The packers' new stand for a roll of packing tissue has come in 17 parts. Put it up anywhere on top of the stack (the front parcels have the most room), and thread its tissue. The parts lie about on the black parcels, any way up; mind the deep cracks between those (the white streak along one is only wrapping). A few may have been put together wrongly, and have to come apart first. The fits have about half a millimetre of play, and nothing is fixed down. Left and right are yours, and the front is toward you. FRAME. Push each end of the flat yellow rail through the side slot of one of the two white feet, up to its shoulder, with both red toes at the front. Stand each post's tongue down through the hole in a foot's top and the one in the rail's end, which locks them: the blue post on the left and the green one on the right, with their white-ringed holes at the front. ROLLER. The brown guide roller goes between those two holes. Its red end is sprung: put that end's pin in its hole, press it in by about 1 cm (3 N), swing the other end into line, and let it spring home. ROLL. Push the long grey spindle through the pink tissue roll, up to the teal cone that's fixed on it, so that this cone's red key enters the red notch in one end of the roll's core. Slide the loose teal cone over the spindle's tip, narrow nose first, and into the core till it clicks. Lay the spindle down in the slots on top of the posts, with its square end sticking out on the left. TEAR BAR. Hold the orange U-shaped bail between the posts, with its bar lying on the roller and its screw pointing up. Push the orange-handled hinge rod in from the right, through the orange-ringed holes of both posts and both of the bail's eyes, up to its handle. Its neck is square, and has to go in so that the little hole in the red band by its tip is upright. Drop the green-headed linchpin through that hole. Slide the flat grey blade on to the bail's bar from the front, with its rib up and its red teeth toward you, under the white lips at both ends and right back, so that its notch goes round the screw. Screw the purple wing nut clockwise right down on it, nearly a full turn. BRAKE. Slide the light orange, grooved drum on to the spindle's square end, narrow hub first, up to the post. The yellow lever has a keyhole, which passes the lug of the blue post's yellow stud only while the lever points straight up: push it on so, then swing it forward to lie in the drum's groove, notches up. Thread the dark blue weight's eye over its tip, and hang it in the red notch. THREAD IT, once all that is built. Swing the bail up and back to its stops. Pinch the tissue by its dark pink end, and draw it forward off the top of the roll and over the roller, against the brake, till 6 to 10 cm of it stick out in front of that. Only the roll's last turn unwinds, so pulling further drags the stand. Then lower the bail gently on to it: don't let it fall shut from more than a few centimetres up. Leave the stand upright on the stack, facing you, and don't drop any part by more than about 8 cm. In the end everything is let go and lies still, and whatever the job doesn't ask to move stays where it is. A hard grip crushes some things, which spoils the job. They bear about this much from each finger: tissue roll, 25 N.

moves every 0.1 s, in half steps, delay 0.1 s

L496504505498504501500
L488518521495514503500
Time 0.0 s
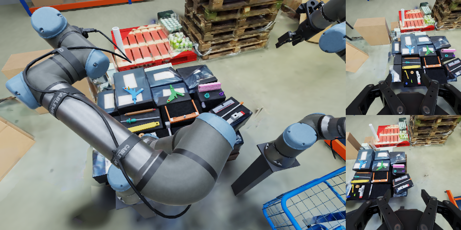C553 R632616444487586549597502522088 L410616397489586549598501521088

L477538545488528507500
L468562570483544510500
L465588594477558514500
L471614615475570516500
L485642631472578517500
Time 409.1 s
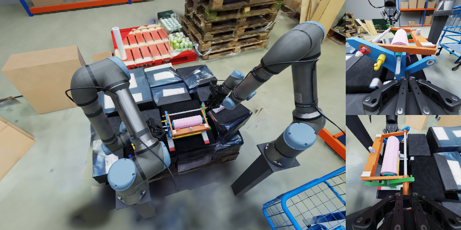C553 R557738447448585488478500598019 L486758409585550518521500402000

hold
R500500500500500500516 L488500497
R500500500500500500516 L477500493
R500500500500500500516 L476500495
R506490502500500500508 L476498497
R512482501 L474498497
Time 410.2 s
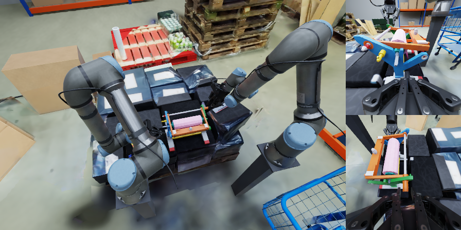C553 R559733447448585488478500598034 L480758406585550518521500402000

R516474502 L501490488
R516474502 L501492488
R520472504 L502490486
R516476502 L501492488
R519486493498500506466 L501492490
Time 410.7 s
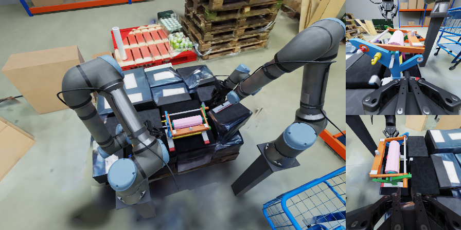C553 R563727448448585488478500598034 L481756402585550518521500402000

R521496483497500512466 L501492490
R527500479498500516467 L503492490
R526502476498500516483 L503492490
R525502478498500514500 L502494492
R519512478497500512500 L499496496
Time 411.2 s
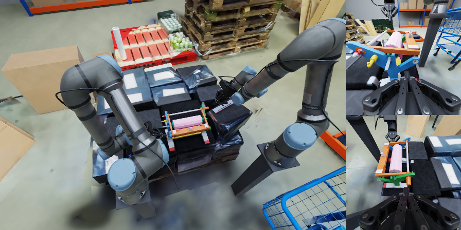C553 R567726445440579487478500598000 L482754400585550518521500402000

R514518479497500510500
R511524476498500508500
R511522476498500508500
R511524476498500508500
R511522476497502510500
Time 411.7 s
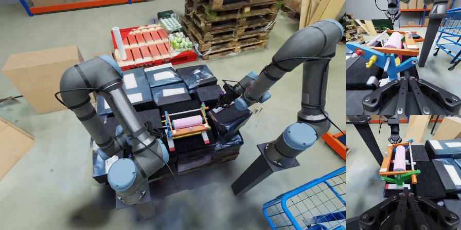C553 R570730440435574486478500598000 L482754399585550518521500402000

R510522478498502508500
R508522479498500508500
R506524479498500508500
R505524476498500508500
R505526476498500508500
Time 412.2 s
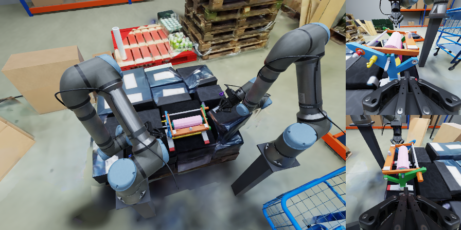C553 R571735435430570485478499598000 L482754399585550518521500402000

R504526478498500506500
R504526478498500508500
R504522478498500506500
R502522478498500508500
R500524479498500506500
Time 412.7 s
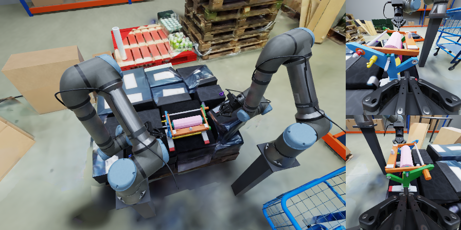C553 R572740430426565484478499598000 L482754399585550518521500402000

R496526478496502507500
R496524478498500508500
R496524476498500508500
R496522478498500506500
R497522480498500506500
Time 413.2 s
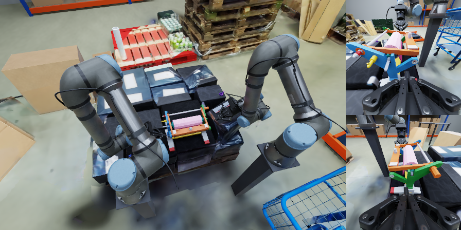C553 R571746425422561483479499598000 L482754399585550518521500402000

R498514487
R495512488498500506500
R490508491
R489512488498500506500
R489510488498500506500
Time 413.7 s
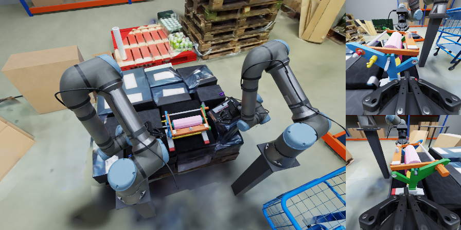C553 R570749422420557483479500598000 L482754399585550518521500402000

R491510489
R492506491499500504500
R494506492
R494506492499500504500
R494506492
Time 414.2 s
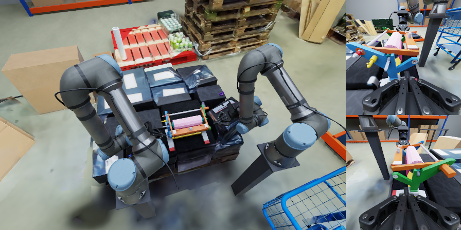C553 R568751420418555483479499598000 L482754399585550518521500402000

R493506494499500504500
R495504495
R495504495
R497504497499500502500
R497504497
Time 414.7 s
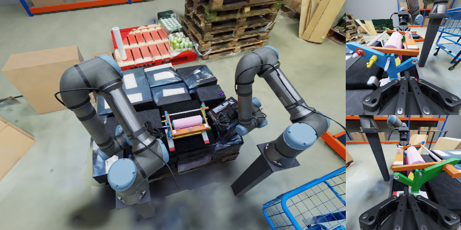C553 R567752419417553482479499598000 L482754399585550518521500402000

R497504497
R497502495499500502500
R497504495
R497502497
R497502497499500502500
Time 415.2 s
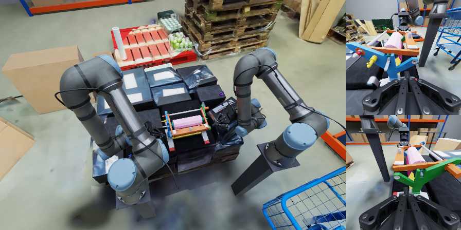C553 R566753418416552482479499598000 L482754399585550518521500402000

R497504497
R497504495
R497504497499500502500
R497504497
hold
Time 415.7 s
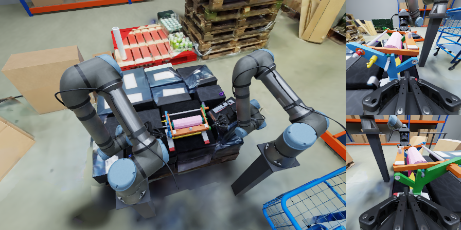C553 R565753418416551482479499598000 L482754399585550518521500402000

hold
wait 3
R496500499 L504500501
R492500498 L508500502
R488500497 L512500501
R488500497 L513500499
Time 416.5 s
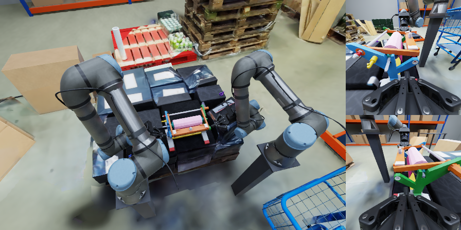C553 R564753417415550482479499598000 L483754400584550518521501402000

R490500497 L508500500
R492500498 L508500500
R492500498 L508500500
R492500498 L508500500
R492500498 L508500500
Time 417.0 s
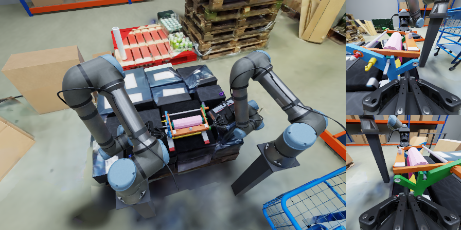C553 R562753417415550482479499598000 L484754400584550518521501402000

R494500498 L508500500
R494500498 L508502500
R494500498 L506502500
R494500498 L506500500
R494500498 L506500500
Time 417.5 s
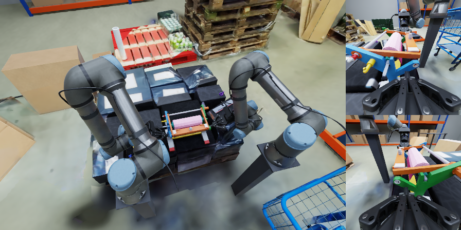C553 R561753416415550482479499598000 L486754400584550518521500402000

R496500501 L508500500
R496500499 L508500500
R496500499 L508500500
R496500499 L506500500
R496500499 L504502499
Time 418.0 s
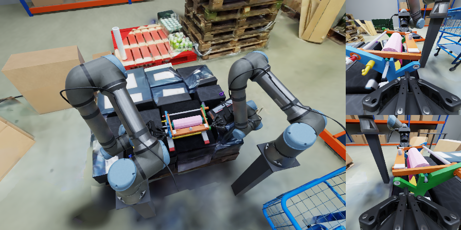C553 R560754416415550482479499598000 L487754401584550518521501402000

R494500498
R494500498
hold
hold
hold
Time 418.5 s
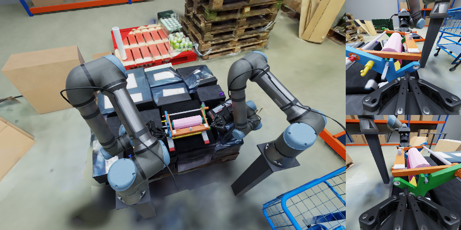C553 R559754416415550482479499598000 L487754400584550518521500402000

hold
R506500502 L494500498
R510500503 L490500497
R514500502 L484500498
R514500502 L486500498
R512500501 L486498498
R512498501 L488500499
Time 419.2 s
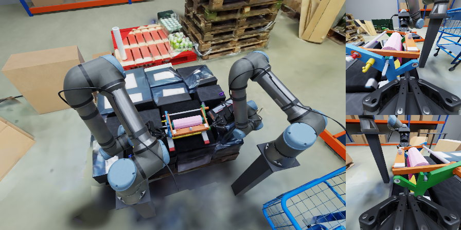C553 R561754417415550482479499598000 L485754400585550518521500402000

R508498500 L490500499
R508498500 L490500499
R506498502 L490500499
R508498502 L490498499
R508498502 L492500500
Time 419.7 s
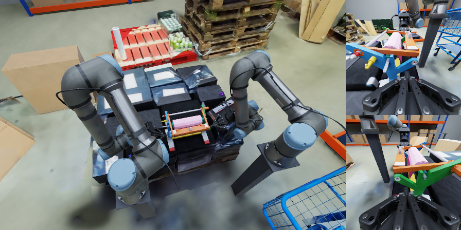C553 R563754417415550482479499598000 L483754399585550518521500402000

R508498500 L492500500
R506498500 L492500498
R506498502 L492500498
R506498502 L494498500
R508498502 L494500500
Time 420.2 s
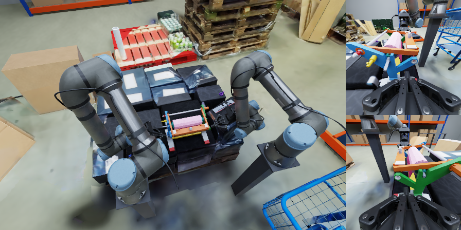C553 R564754417415550482479499598000 L482754399585550518521500402000

R506496500 L492500500
R506498502 L492500500
R506498502 L492500498
R508498502 L492498500
R506496502 L492500500
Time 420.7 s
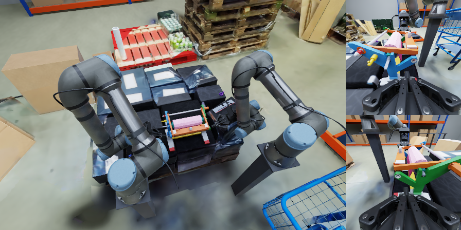C553 R565754417415550482479499598000 L481754399585550518521500402000

R504496501 L496500501
hold
hold
hold
R498488501500500500525 L498490499
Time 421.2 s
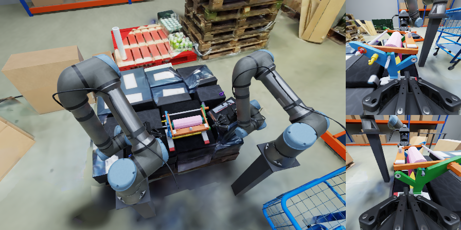C553 R566754418415550482479499598000 L480754399585550518521500402000

R493476502500500500525 L500482500
R491468504500500500524 L500474500
R490468505500500500511 L500474500
R490470505 L500474500
R490470505 L502474501
